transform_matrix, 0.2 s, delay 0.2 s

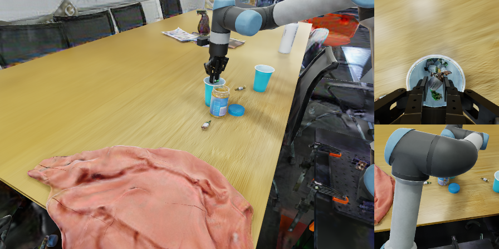R 676 -101 130, 0 0 -100, -17 -99 0, 23. Camera 253 687 536, 46 -66 -60, -80 -60 4
matrix: 0.985 -0.172 0.000 0.676 -0.172 -0.985 -0.001 -0.101 0.000 0.001 -1.000 0.130; gripper: 0.023

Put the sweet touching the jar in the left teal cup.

matrix: 0.985 -0.172 0.002 0.675 -0.172 -0.985 -0.001 -0.101 0.002 0.001 -1.000 0.115; gripper: 0.038
